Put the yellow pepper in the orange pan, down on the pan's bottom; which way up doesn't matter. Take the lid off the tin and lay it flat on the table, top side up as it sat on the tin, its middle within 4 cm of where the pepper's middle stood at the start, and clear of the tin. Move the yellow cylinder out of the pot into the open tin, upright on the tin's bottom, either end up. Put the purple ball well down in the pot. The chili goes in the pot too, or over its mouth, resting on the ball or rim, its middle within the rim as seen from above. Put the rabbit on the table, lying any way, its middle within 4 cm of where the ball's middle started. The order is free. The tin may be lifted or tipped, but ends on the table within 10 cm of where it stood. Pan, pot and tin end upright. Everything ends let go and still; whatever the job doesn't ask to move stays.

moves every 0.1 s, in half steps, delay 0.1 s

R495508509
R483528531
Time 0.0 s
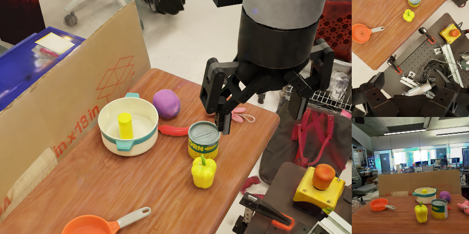C546 R525601345500600502596499527085

R469560564
R455602601
R445644632
R442684651
R446714655497502499500
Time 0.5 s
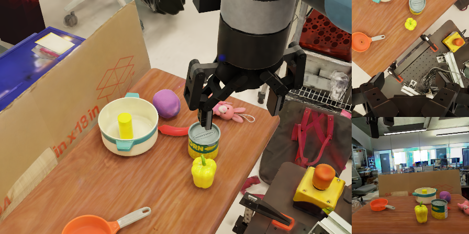C546 R518616360500600503596500527085

R462674617
R474684608
R483686595
R492688585
R497676571
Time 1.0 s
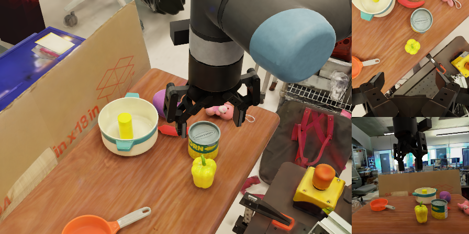C546 R513641376500600502596500527085

R502640549
R504596529
R505560515
R504534505
R504518500
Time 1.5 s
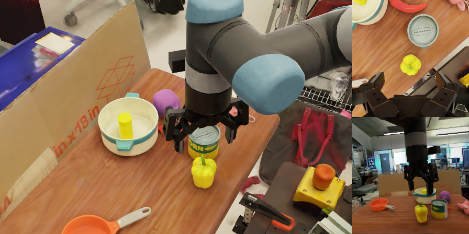C546 R513657383500600502596499526085

R504512498
R503508497
R503506497
R503504497
hold
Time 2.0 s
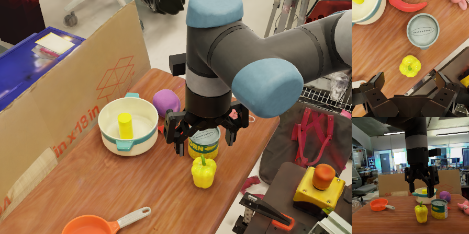C546 R513659383500600501596499526085

hold
hold
hold
hold
R500510500500500500483
R500522500500500500483
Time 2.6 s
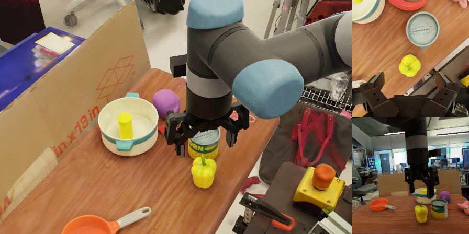C546 R513659383500600501596499526085

R500534500500500500483
R500542500
R500548500500500500490
R500538500
R500538500
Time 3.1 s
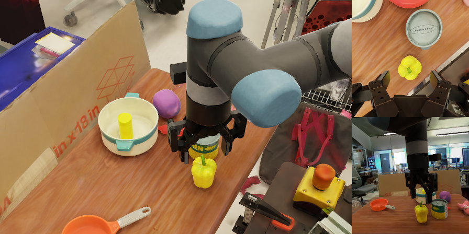C546 R513664382500600501596499526068

R500540500
R500544500
R498548501
R499548498
R499538498
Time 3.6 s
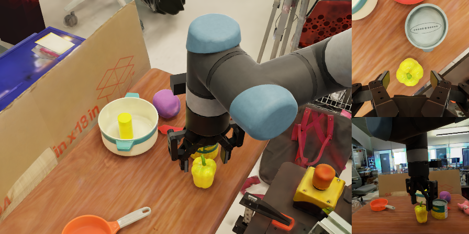C546 R513671382500600501596499526068

R499530498
R499520498
R498514501
R498510501
R498506501500500500460
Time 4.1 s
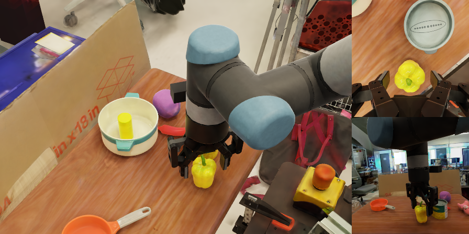C546 R513674382500600501596499526068

R498504501500500500460
R499502498500500500460
hold
R499502498500500500460
R500500500500500500460
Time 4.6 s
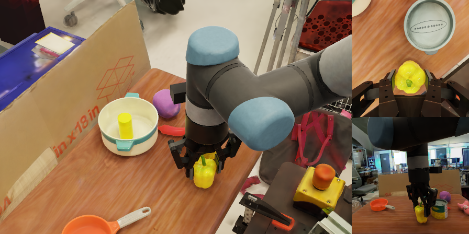C546 R513674383500600501596499526043

R499500498500500500460
R499500498500500500460
R499488498500500500460
R499476498
R499466498
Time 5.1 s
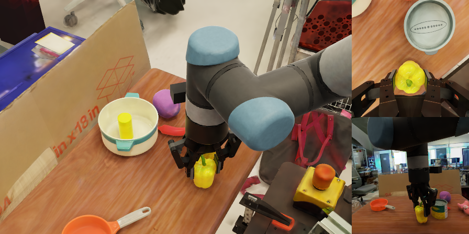C546 R513674382500600501597499526043

R500456500
R498450501
R498446501
R498444501
R498448501
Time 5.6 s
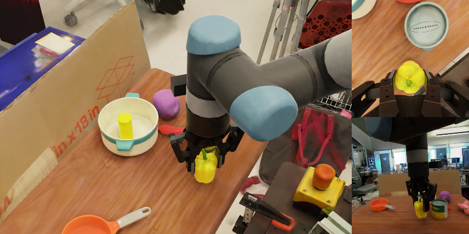C546 R513667382500600501597499526043

R497460503
R497472503
R497482503
R497488503
R498490501
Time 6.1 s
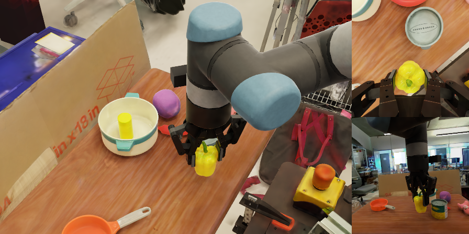C546 R513664382500600501597499526043

R498492501
R498494501
hold
hold
hold
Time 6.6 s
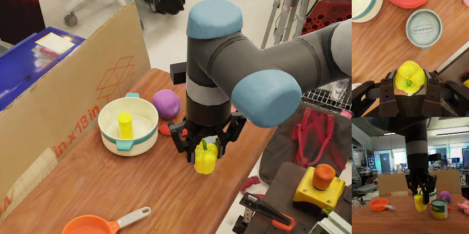C546 R513663382500600501597499526043

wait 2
R477502493
R416500468
R334498427
R258498374
R289498384
R264502343
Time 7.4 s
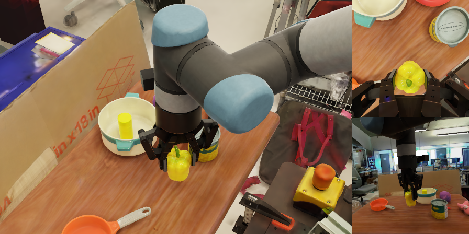C546 R493662374500600502596500526043

R328502375
R328506353
R357506366
R397506397
R433506429
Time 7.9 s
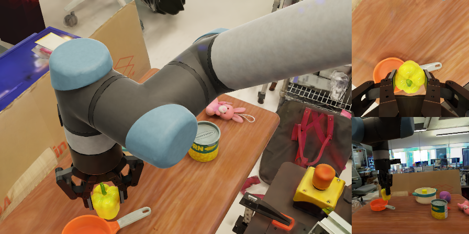C546 R465662352500600502596500526043

R465506461
R485506481
R494506492
R498504496
R499504498
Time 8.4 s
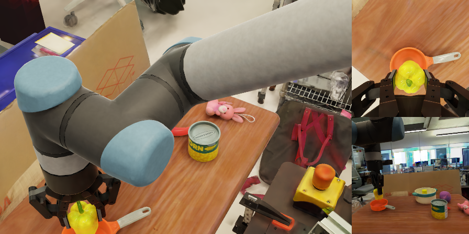C546 R462662349500600501596500526043

hold
hold
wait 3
R500510500
R499520498
R499530498
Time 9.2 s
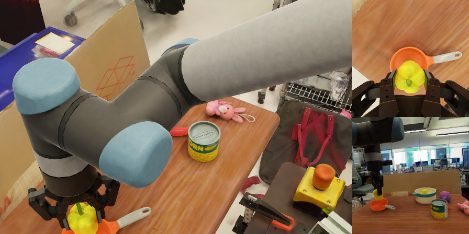C546 R462663348500600501597499526043

R499540498
R499546498
R499550498
R501546497
R501538497
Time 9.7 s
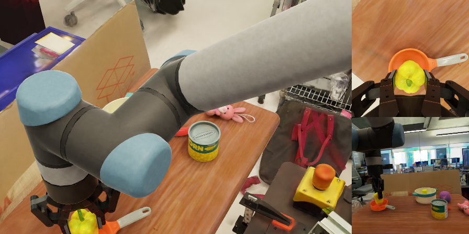C546 R461669349500600501597499526043

R501528497
R501520497
R501512497
R501508497500500500519
R501506497500500500519
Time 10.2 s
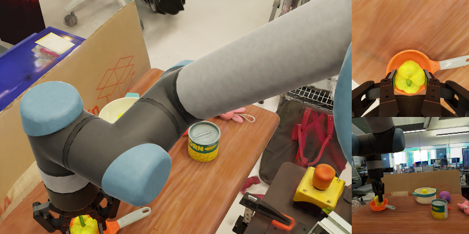C546 R461672349500600501597499526043

R501504497500500500519
R501504497500500500519
R501502497500500500519
R501502497500500500507
R502494499
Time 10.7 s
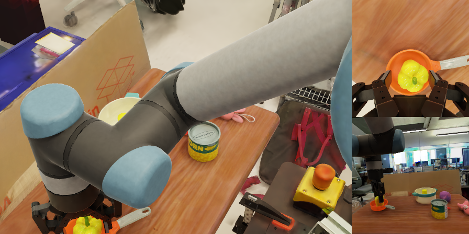C546 R462673348500600501597499526062

R500488500
R500476500500500500524
R500464500500500500523
R499454503500500500523
R497446503500500500523
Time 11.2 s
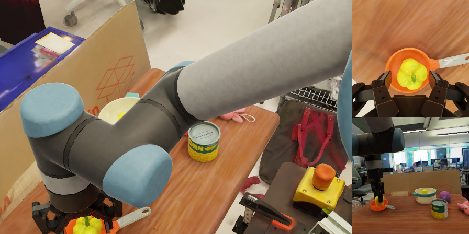C546 R462670348501600501597499526077

R497442503501500502515
R497440503
R497440503
R497446503
R497458503
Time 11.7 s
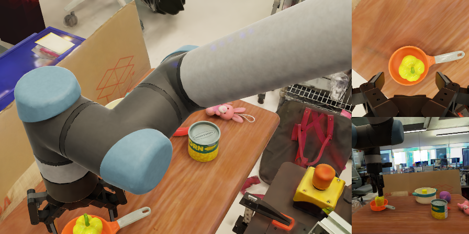C546 R462664348501600501597499526085

R497470503
R497478503
R497484503
R497488503
R497492503
